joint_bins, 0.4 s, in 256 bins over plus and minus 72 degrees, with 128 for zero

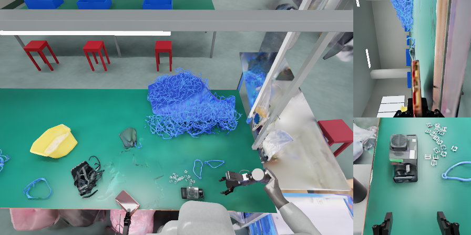R joints 19 66 -33 -99 22 7 68, 350 -202 110, 0 69 -72, 100 1 0, 69. L joints 54 35 8 -87 55 6 60, 218 375 26, 100 1 -3, -3 0 -100, 11. Camera -45 72 1249, 64 1 -77, 2 -100 0

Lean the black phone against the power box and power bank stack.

128 128 128 128 128 128 128 255 122 132 127 93 120 145 82 0
